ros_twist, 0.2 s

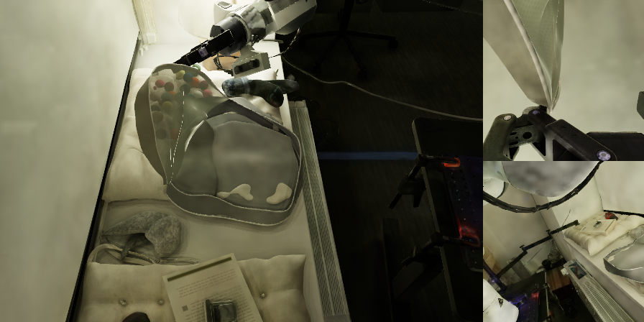R 794 -96 266, 60 80 -1, -59 46 66, 88. Camera 582 513 744, 8 -62 -78, -99 -13 0

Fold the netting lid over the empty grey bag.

twist: {linear: {x: -0.092, y: 0.039, z: 0.000}, angular: {x: -0.51, y: -0.34, z: 0.34}}
gripper: {position: 0.088}
